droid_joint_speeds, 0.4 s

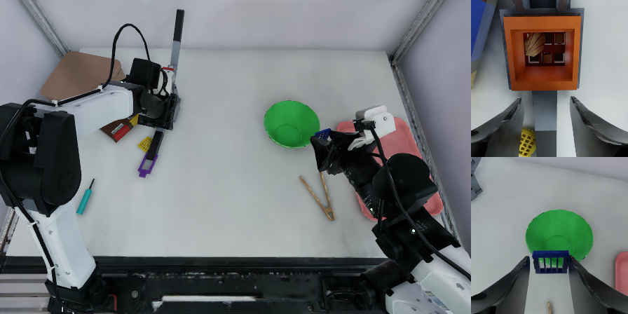R joints 22 43 25 12 2 0, 296 -194 222, 93 34 -12, 34 -94 1, 35. L joints -13 120 82 -24 -1 -1, 455 208 23, 47 -9 -88, -20 -98 0, 47. Camera 1 4 715, 44 -2 -90, 0 -100 2

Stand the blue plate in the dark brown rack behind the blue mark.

[0.00, 0.00, 0.00, 0.00, 0.00, 0.00, 0.76, 0.00, -0.01, -0.01, 0.01, 0.00, 0.00, 0.47]
